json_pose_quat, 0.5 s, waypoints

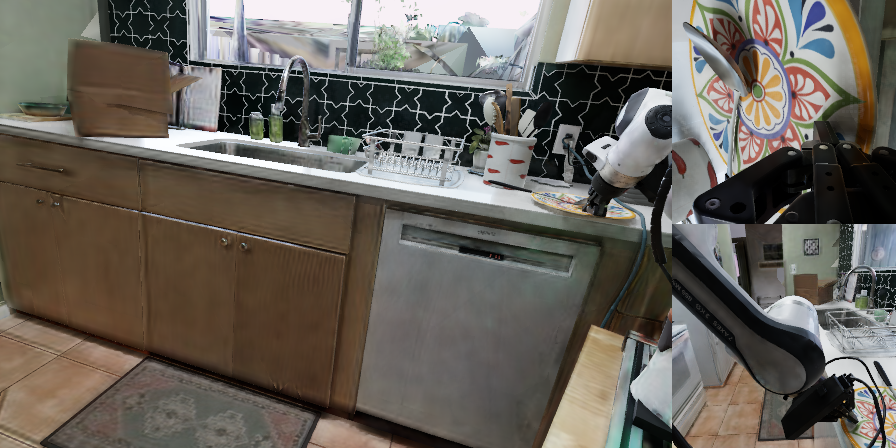R 243 -464 29, 28 -67 -69, -24 65 -72, 0. Camera 124 737 256, 60 -74 -32, -75 -65 10
{"arm": {"position": [0.243, -0.464, 0.029], "rotation": [0.081, -0.169, 0.904, -0.385], "gripper": 0.000}}

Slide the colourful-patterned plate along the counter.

{"arm": {"position": [0.232, -0.440, 0.034], "rotation": [0.075, -0.177, 0.905, -0.380]}}
